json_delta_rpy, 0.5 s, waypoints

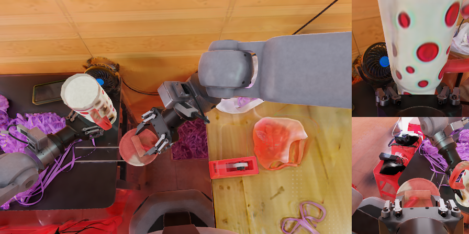R 300 76 231, -23 62 -75, 93 36 2, 56. L 453 217 91, 66 -60 -46, -67 -74 0, 79. Camera 174 3 796, 32 -3 -95, -9 -100 1

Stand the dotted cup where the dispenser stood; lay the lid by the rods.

{"right": {"position": {"x": -48.9, "y": 109.0, "z": -94.2}, "rotation": {"roll": -0.1, "pitch": 0.8, "yaw": -0.6}, "grip": 0.17}, "left": {"position": {"x": 17.2, "y": 77.0, "z": -28.6}, "rotation": {"roll": 0.3, "pitch": 0.0, "yaw": 4.1}, "grip": 0.43}}
